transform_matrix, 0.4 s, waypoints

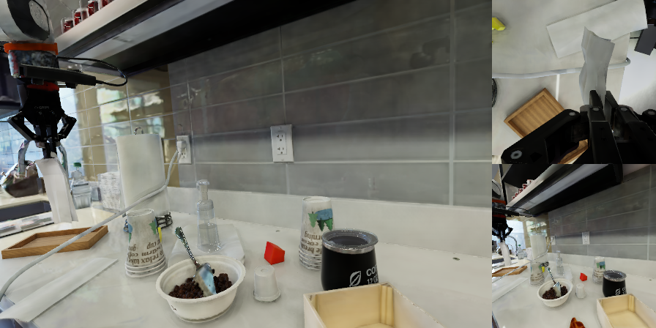R 440 -239 281, -1 -2 -100, -25 97 -2, 9. Camera -317 -127 281, 71 -70 -9, -70 -71 -7
matrix: -0.969 -0.248 -0.008 0.440 -0.247 0.969 -0.023 -0.239 0.013 -0.020 -1.000 0.281; gripper: 0.009

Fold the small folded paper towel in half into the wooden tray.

matrix: -0.755 -0.655 0.001 0.562 -0.655 0.755 0.007 -0.238 -0.005 0.005 -1.000 0.270; gripper: 0.000
